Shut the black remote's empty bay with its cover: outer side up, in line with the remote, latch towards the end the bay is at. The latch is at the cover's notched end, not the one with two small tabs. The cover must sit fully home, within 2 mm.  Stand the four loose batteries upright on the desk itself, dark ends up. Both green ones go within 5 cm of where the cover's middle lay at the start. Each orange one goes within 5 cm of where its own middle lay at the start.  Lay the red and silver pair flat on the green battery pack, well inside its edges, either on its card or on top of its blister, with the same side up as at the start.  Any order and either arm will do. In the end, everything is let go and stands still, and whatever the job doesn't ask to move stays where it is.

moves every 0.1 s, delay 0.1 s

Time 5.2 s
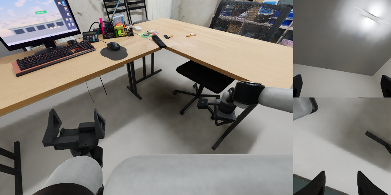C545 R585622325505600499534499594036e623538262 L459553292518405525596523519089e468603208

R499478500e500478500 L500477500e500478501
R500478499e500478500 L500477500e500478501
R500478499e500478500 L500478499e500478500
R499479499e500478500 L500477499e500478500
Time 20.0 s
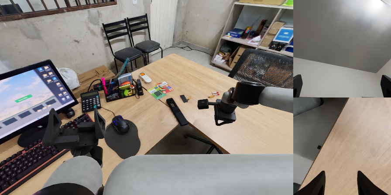C545 R583623326505600499534499594036e621540263 L457555293518405526595523519089e465605209

B519505499
B519505499
B519505500
B519505499
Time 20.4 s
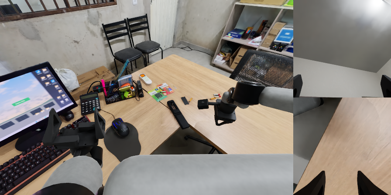C545 R583625332505600499534499594036e621542269 L457557299518405526595523519089e465607215

B519505499
B519505500
B519505499
B519505499
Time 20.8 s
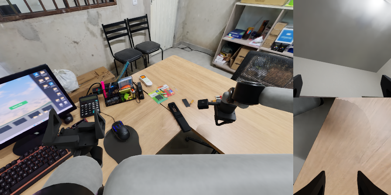C546 R580624327505600499534499594036e618540264 L454555295518405526595523519089e462605211

B519505500
B519505500
B519505499
B519505499
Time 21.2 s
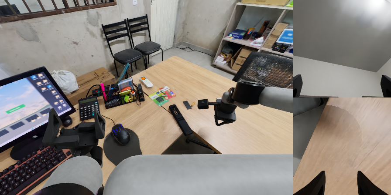C546 R582624328505600499535499594036e620540265 L456555296518405526596523518089e464605212

B519505499
B518504500
B518504500
B518504499
